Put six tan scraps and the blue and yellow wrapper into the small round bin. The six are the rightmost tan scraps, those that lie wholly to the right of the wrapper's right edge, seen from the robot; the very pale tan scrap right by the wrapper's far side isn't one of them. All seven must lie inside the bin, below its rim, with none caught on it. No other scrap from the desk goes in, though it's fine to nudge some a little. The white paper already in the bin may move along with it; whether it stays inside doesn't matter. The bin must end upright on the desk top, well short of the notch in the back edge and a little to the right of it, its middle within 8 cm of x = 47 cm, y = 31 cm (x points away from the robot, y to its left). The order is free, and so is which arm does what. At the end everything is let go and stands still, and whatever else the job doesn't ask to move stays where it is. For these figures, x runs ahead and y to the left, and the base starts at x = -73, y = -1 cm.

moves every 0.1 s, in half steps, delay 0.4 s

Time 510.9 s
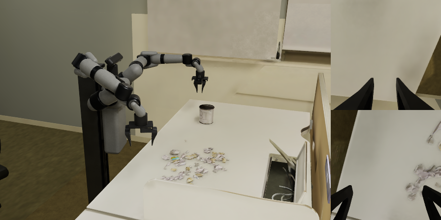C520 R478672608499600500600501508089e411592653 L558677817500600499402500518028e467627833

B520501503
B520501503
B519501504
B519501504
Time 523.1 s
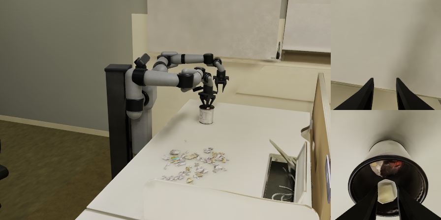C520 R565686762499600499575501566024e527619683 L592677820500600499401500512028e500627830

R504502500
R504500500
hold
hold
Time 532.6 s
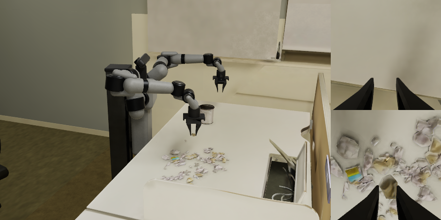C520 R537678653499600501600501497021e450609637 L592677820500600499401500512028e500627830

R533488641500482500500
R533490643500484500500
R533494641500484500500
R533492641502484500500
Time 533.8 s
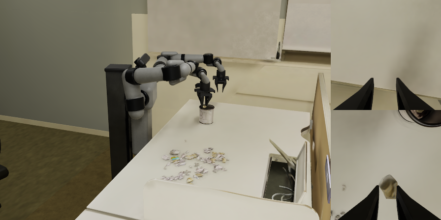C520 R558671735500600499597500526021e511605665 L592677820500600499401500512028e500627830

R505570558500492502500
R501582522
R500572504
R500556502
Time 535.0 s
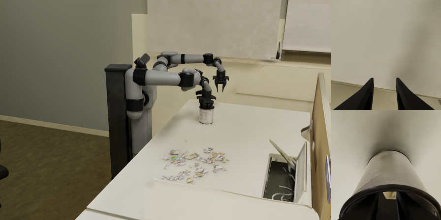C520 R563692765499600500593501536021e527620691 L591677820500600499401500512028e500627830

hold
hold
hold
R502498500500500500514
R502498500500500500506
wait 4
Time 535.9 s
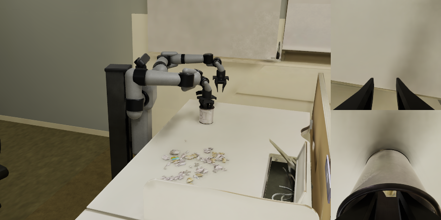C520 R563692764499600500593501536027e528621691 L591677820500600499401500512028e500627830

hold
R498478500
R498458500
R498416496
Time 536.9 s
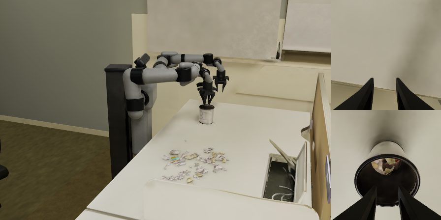C520 R563674762501600501592499539027e522612684 L591677820500600499401500511028e500627830

R488504360500488500500
R485508357500490500500
R483508357500490502500
R483506357500490502505
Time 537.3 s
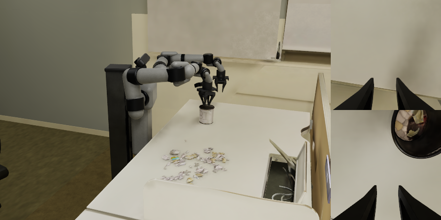C520 R561673738500600500589500546027e513607665 L591677820500600499401500511028e500627830

R483506357498490502505
R481510357498492502500
R481510359500490502500
R479510359500490502500
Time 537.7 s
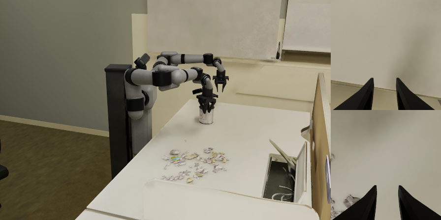C520 R558674711500600501583499555028e497607646 L591677820500600499401500511028e500627830

R481508357498492502500
R479510359498492502500
R482510361500490502500
R484508361500490500500
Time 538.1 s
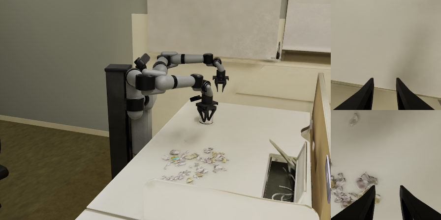C520 R555676681501600501576499564031e478609636 L591677820500600499401500511028e500627830

R486504363500490500500
R485512369500490500500
R485522369500488500500
R481536373502492500500
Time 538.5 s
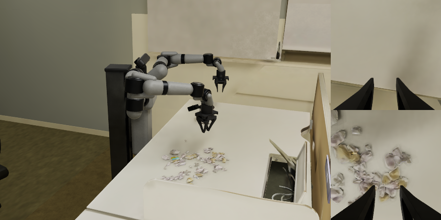C520 R552678657499600500571501570031e469611633 L591677820500600499401500511028e500627830

R483544377502496500500
R483552391
R489556403
R494552432
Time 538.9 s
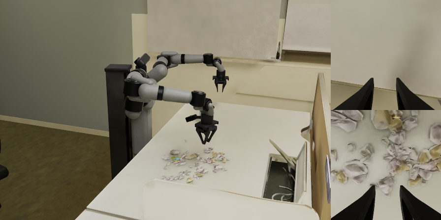C520 R549682629500600499565501576031e469614631 L591677820500600499401500511028e500627830

R496546448
R498532466
R499522478
R501510494
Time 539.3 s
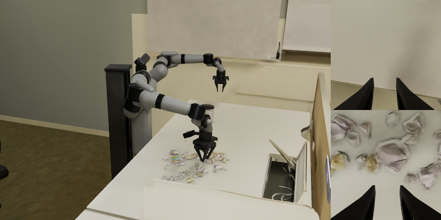C520 R546691606500600499565501576031e474619628 L591677820500600499401500511028e500627830

hold
R504496504
R504496504
R504496504
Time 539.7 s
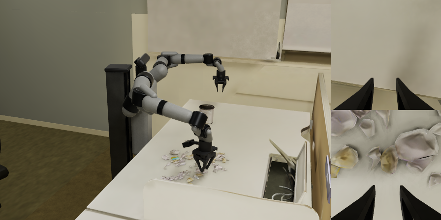C520 R545698598499600499565501576031e478623627 L591677820500600499401500511028e500627830

R502498504
R502498504
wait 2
R502504502
R506510503
R502518502
R500522500
R498522498
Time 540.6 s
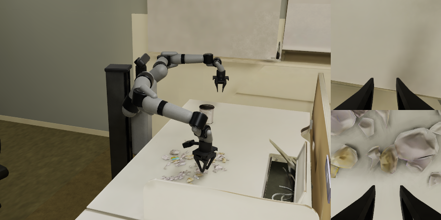C520 R545698599500600500565500576031e478623627 L591677820500600499401500511028e500627830

R500520496
R500516498
R500514496
R500510498
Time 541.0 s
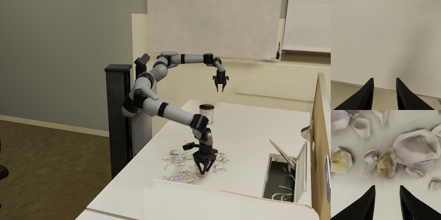C520 R546702599499600500564500577031e479625626 L591677820500600499401500511028e500627830

R500508498
R496504502
R493500505
R487498506
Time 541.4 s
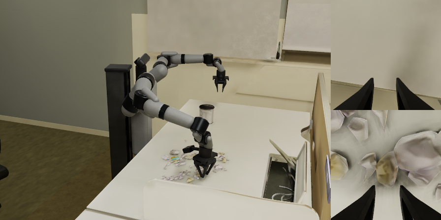C520 R545705599499600501564500577031e479626626 L591677820500600499401500511028e500627830

R482498504
R487496506
R489496505
R489496505
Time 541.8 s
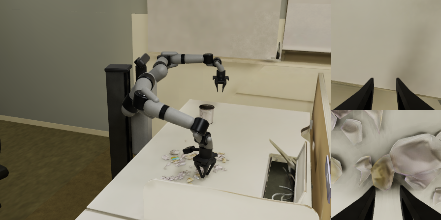C520 R545706600499600500563501577031e478626626 L591677820500600499401500511028e500627830

R490496501
R494498499
R496498496500502500495
R496498496500502500495
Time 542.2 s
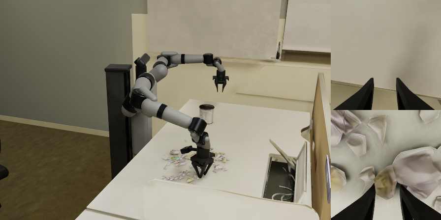C520 R543706602499600500563501577031e476624626 L591677820500600499401500511028e500627830

R496498496500502500490
R496498496498502500490
R496498498498502500490
R498498498500500500491
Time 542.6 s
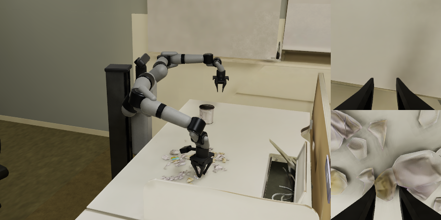C520 R542706602500600500564500577028e475624626 L591677820500600499401500511028e500627830

R498498498500500500495
R500498500500500500495
R500498500500500500495
R500500498500500500505
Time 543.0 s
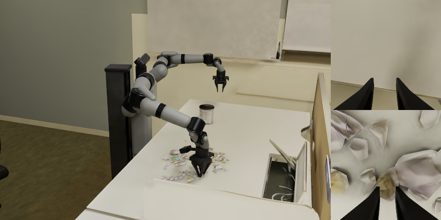C520 R542706602500600500564500577019e475624626 L591677820500600499401500511028e500627830

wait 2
R500476502
R500454502
R504420520
R504400538
R513402575
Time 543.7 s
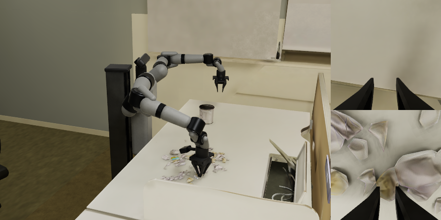C520 R542706602500600501564500577018e475623626 L591677820500600499401500511028e500627830

R518412603
R518434619
R518444621
R517462623498504500500
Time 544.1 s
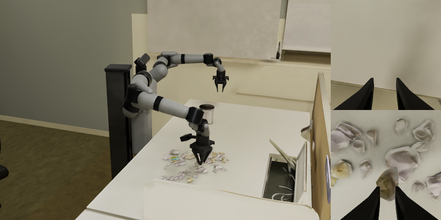C520 R543691609499600501565500576018e471618628 L591677820500600499401500511028e500627830

R519472627
R518482633498502500500
R520486639498502500500
R518488639
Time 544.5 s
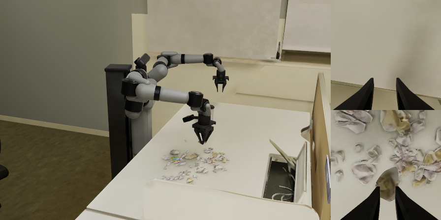C520 R547678636500600501566499575019e466612632 L591677820500600499401500511028e500627830

R518490637498502502500
R516490639e565502506
R516492639500500502500e576504511
R517492641500500502500
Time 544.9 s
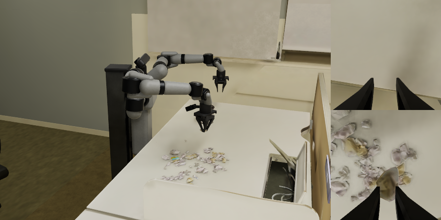C520 R551676659501600500568499573019e468610633 L591677820500600499401500511028e500627830

R514496639498502502500
R513490645
R513488645500498502500
R515488645500500502500
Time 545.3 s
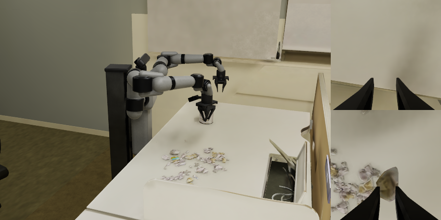C520 R555673686501600500571499571019e480610636 L591677820500600499401500511028e500627830

R517490641
R513490643498500500500
R511488646498500500500e572488614
R511492646500500502500e561488622
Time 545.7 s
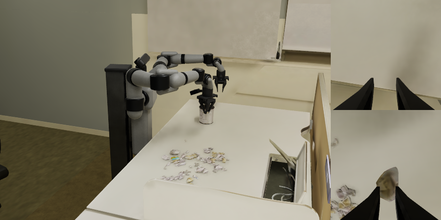C520 R559673714500600500573500569019e499610645 L591677820500600499401500512028e500627830

R513496643500502500500
R508528620
R504552598
R500570554
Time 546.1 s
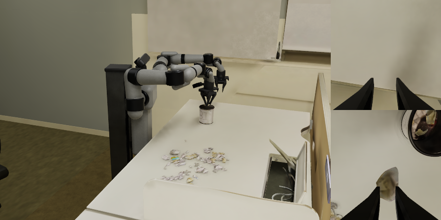C520 R564670744500600500575500566019e516610666 L591677820500600499401500512028e500627830

R498584518e517528524
R498572502e511522511
R500556502
R497538506
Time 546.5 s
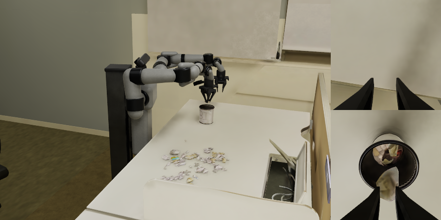C520 R565677762500600500575500566019e523613682 L591677820500600499401500511028e500627830

R498528504
R500514502
R500506502
hold
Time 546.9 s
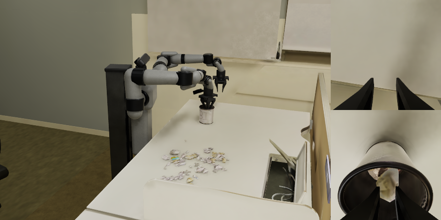C520 R565690763499600500575501566019e526617685 L591677820500600499401500511028e500627830

hold
R500502502500500500514
R500500502500500500507
hold
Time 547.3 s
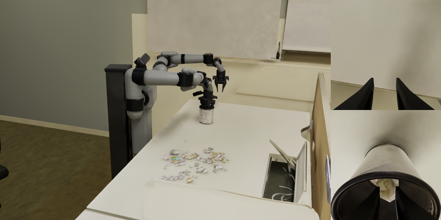C520 R565692763499600500575501566019e526619685 L591677820500600499401500511028e500627830

hold
hold
hold
hold
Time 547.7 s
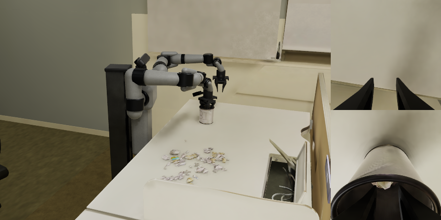C520 R565693763499600500575501566026e526619685 L591677820500600499401500511028e500627830

R500478500
R500454500
R497412490
R496380480
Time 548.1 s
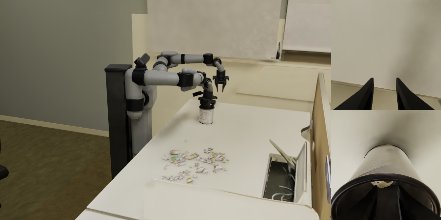C520 R565693763499600500575501566026e526618685 L591677820500600499401500511028e500627830

R488408429498508500500
R476448384498518500500
R473486354498522502500
R480498349500524500500
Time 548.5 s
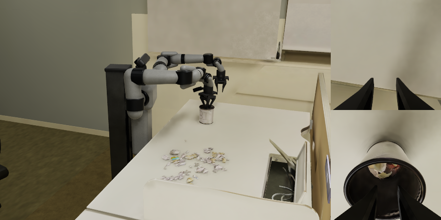C520 R565682763499600500575500566026e524615683 L591677820500600499401500511028e500627830

R477500356500522500500
R473498358500520500500
R473498358502520500500
R473500360502520500500
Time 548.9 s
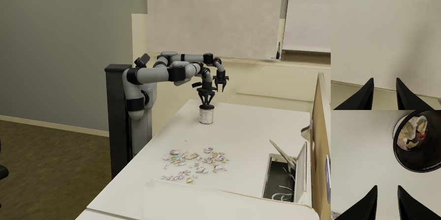C520 R560674738499600500582501557026e512607665 L591677820500600499401500511028e500627830

R473500360500520498520
R472500362500518498520
R471498360502520498512
R471498358500520498500
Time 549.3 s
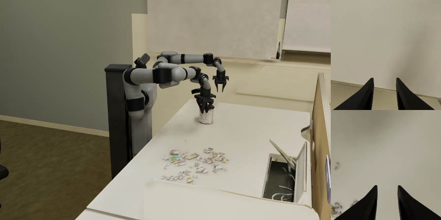C520 R555675714498600500588502547026e497605649 L591677820500600499401500511028e500627830

R469498361500520498500
R467500361500518500500
R467500359500520500500
R467502357500522502500
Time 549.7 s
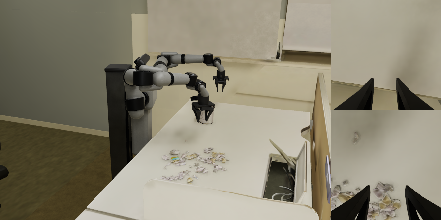C520 R549677683499600500594501533045e474606639 L591677820500600499401500511028e500627830

R465504361500520502500
R465506361500520502500
R464514363500520502500
R464518363500520502500
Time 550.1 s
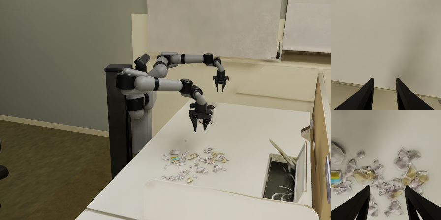C520 R545678659500600500597500523045e458608636 L591677820500600499401500511028e500627830

R464532369500514502500
R469540371500510500500
R472548384502506500500
R473552394
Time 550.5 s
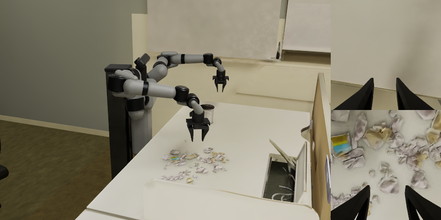C520 R538680628499600500600501508045e451610636 L591677820500600499401500511028e500627830

R482548418
R489544439
R498528464
R501518478
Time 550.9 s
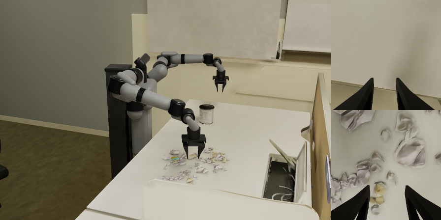C520 R531690602500600500600500502045e453612634 L591677820500600499401500511028e500627830

R503504490
R504498500
R506494503
R506494503
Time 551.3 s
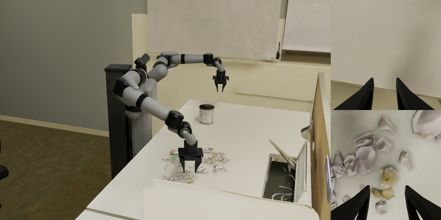C520 R529698592499600500600501502045e458614632 L591677820500600499401500511028e500627830

R506494503
R504496502
R502496502
hold
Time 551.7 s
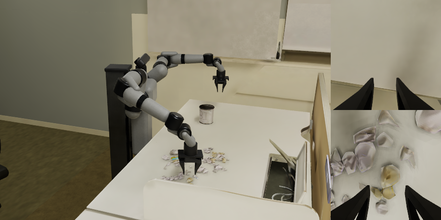C520 R529698592499600500600501502045e459614632 L591677820500600499401500511028e500627830

hold
R500506498
R502516498
R500522498
R498524498
R496516498
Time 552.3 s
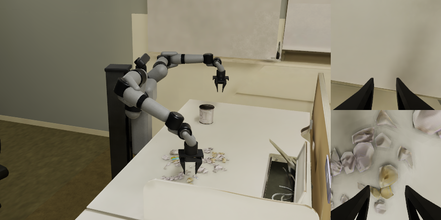C520 R530698592500600500600500503045e459614632 L591677820500600499401500511028e500627830

R494516499
R494518499
R494520499
R492518497
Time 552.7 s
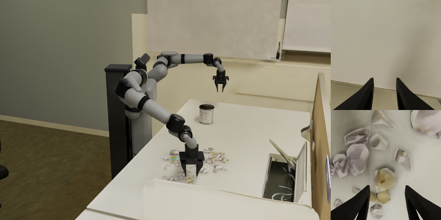C520 R531701592501600500600499503045e461615631 L591677820500600499401500511028e500627830

R494518497
R494514497
R494510499
R494508497
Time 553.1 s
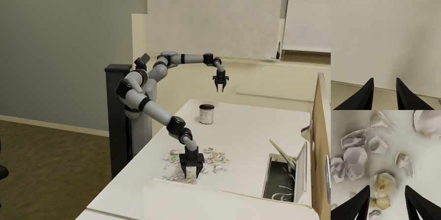C520 R531703592501600501600499504045e462615631 L591677820500600499401500511028e500627830

R494508497
R492508497
R494506497498502502495
R494504497498502502495
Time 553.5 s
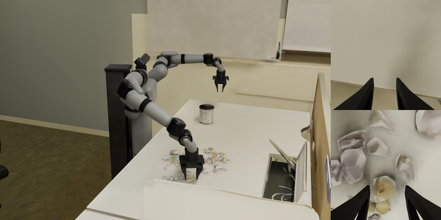C520 R531705592501600501600499504045e462616631 L591677820500600499401500511028e500627830

R494504499500502502490
R494502499500500502490
R496502498500500502490
R498500498500500502490
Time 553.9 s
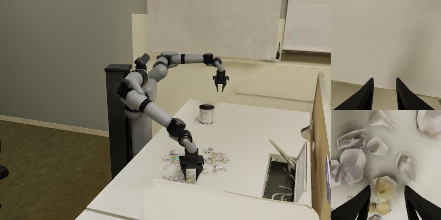C520 R531705592500600500600500503041e462616631 L591677820500600499401500511028e500627830

R498500500500500502490
R498500500500500500490
R498500502500500500495
R496500500500500500495
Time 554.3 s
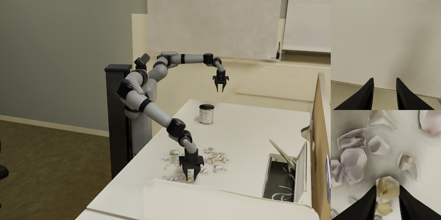C520 R530706592500600500600500503028e462616631 L591677820500600499401500511028e500627830

R496500498500500502495
R498500498500500502505
hold
hold
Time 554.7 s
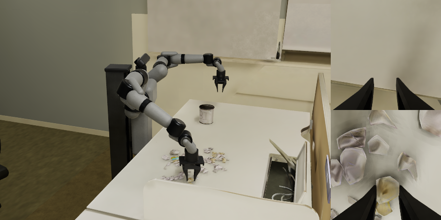C520 R530706592500600500600500503028e462616631 L591677820500600499401500511028e500627830

R498478500
R498458500
R507420523
R515390543
R527390575499500492500
R530404597497502494500
R530426617
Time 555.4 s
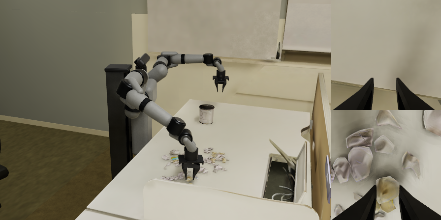C520 R528701593496600501600504504028e460614632 L591677820500600499401500511028e500627830

R528440621500498496500
R525456626500494496500
R527464628500490496500
R528474632500490498500
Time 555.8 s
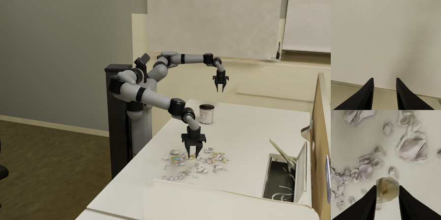C520 R533684609498600500600502503028e452611635 L591677820500600499401500511028e500627830

R530480635500490498500
R528484638500488500500
R530484637500488498500
R533482639500488498500e570490494
